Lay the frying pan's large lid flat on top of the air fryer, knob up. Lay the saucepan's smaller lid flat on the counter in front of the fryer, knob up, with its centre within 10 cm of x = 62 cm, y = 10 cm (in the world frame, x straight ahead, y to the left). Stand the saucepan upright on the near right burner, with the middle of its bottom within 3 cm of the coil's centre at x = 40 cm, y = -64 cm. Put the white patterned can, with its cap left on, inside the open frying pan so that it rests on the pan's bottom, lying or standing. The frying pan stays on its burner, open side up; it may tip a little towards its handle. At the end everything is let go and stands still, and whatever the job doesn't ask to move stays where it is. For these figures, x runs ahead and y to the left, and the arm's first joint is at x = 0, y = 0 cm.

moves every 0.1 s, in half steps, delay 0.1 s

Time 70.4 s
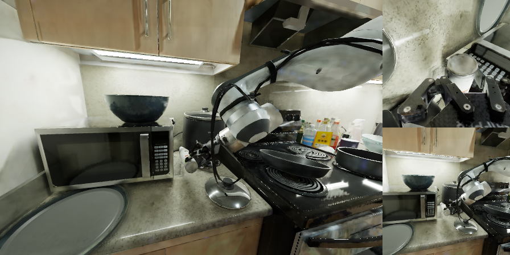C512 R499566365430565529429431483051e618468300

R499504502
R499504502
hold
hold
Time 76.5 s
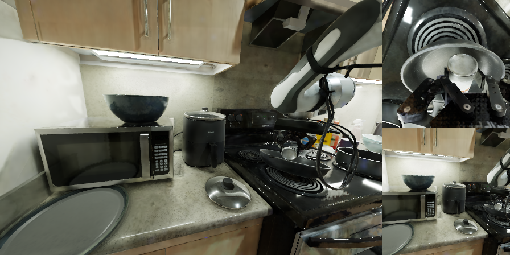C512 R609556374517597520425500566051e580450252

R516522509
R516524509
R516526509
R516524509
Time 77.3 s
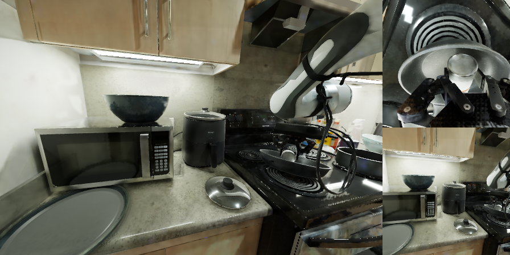C512 R610560375518596520425500566051e580451255

R510508506
R510508503
R509506501
R505504499
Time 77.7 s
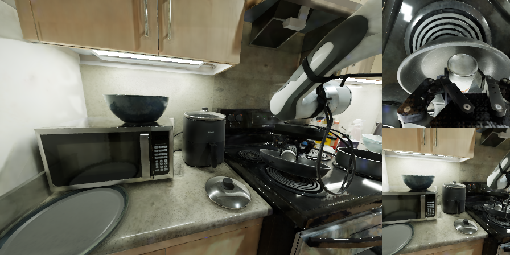C512 R611561376519596521426500567051e581451256

R502502497
R500502496
R500502496
R500502496
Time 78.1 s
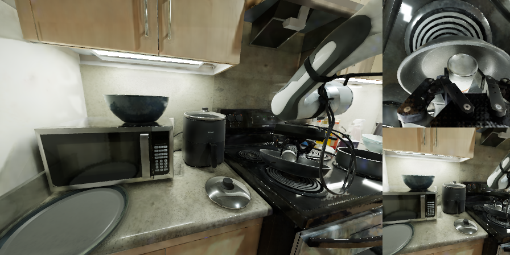C512 R612561376518596521426500567051e582450256

hold
hold
hold
hold
hold
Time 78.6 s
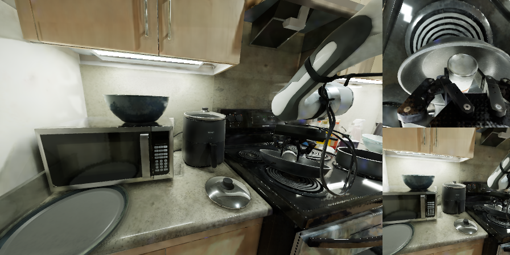C512 R612561376518596520426500567051e582450256

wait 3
R504506498
R503512495497500501490
R501522494
R500528493
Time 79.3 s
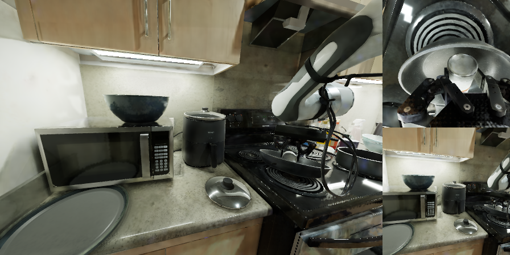C512 R612562375518596520426500567051e582450256

R496530495498500503490
R498530496
R497522501
R496520502
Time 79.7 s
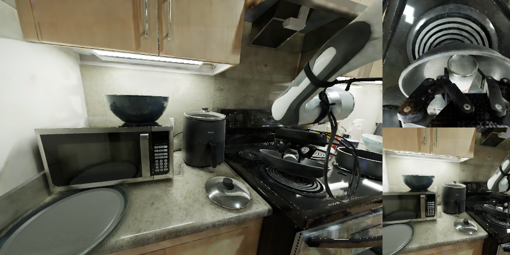C512 R612565374519596519426501567051e582450257

R494520503
R494520503
R494518503
R494514503
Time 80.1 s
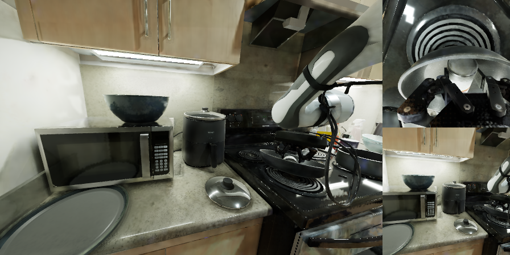C512 R612567373519596519426502567051e582451258

R495512504500500504521
R494512506500500504521
R494510506500500504521
R495510504500500504515
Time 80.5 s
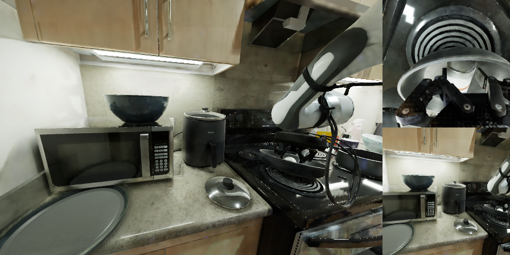C512 R612568373519596519426502567061e582451258

R495510504499500506506
R494510503
R495508504
R495502504
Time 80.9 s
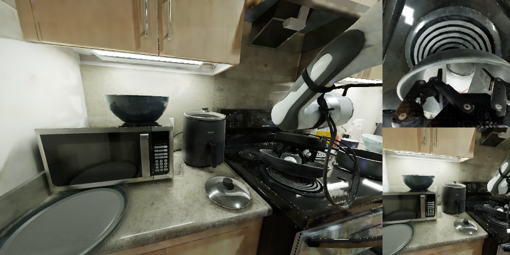C512 R612569373518597519426501567072e582451259

R495498504
R495496504
R496498502
hold
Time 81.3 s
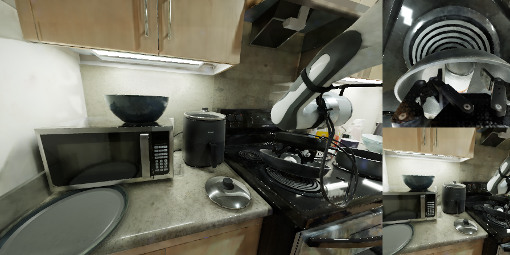C512 R611569374517597519426500567072e582451259

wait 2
R499488495
R497478494
R491444488
R488416481
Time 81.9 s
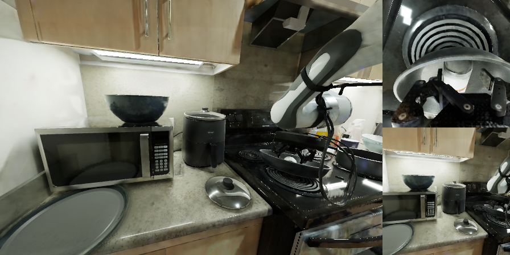C512 R611568374516597519426499567072e582451258

R483384474498500499508
R480370470497502498508
R480362466498504496510
R482360467498504496500
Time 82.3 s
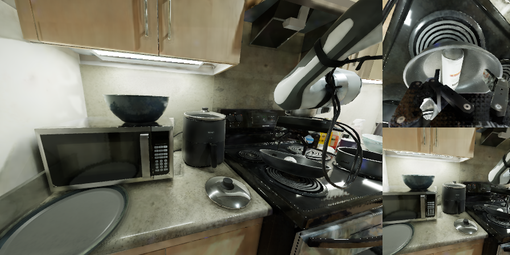C512 R608552372514597520425498566080e583448249

R489366466500504493507
R496374467499506490500
R501400470500506488505
R506424473500506488500
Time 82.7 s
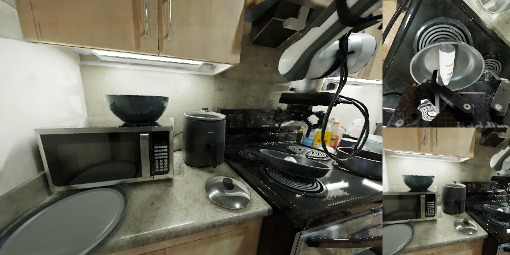C512 R604533370511597519424496565087e584446240

R511456476500506488500
R515476478497506489500
R515488481497506489500
R516490484499506490500
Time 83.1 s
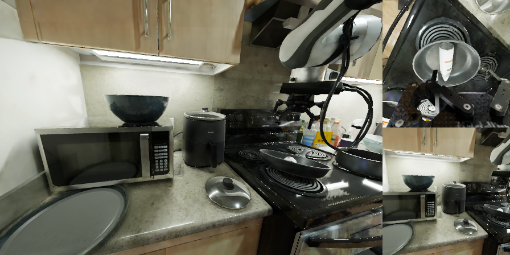C512 R603527369512597520424496565088e582447237

R518490485499506490500
R518490485499506490500
R512492486500506493500
R508494491500504496500
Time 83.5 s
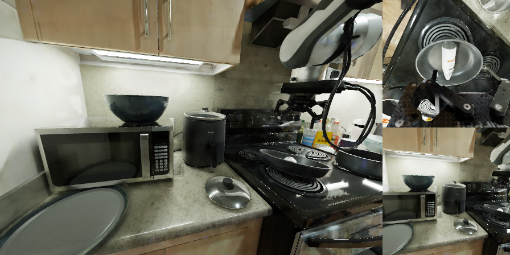C512 R604526368515597519425499566088e582447237

R504498493
R503502495
R504504498
R504506498
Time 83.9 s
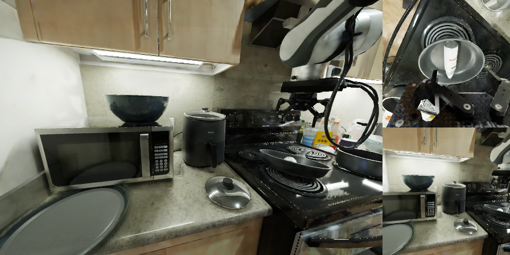C512 R605525367517597519426500567088e581448236

R503506499
hold
hold
hold
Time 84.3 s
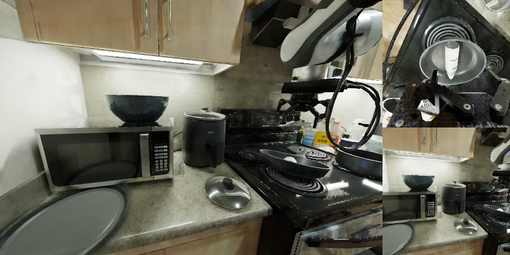C512 R605525366517597518426500567088e581448236

R498500503
hold
hold
hold
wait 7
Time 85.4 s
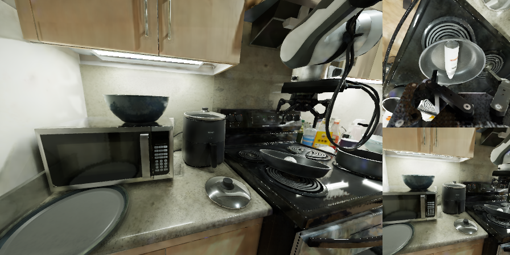C512 R605525367517597519426500567088e581448236

hold
hold
hold
hold
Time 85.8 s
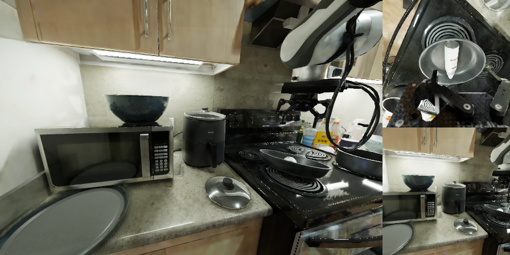C512 R605525367517597519426500567088e581448236

hold
hold
hold
hold
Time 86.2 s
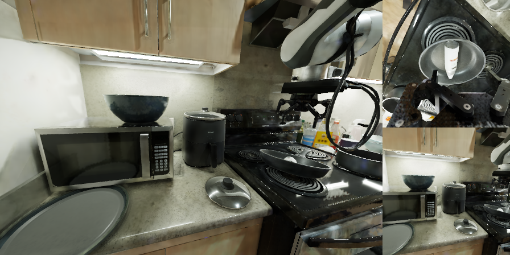C512 R605525367517597519426500567088e581448236

hold
hold
hold
hold
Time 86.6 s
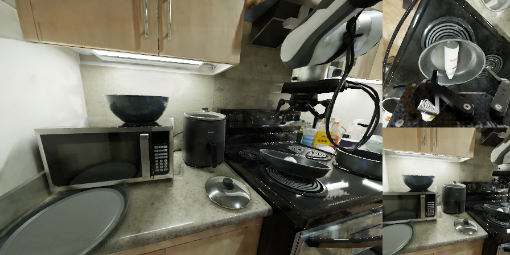C512 R605525367517597519426500567088e581448236

done
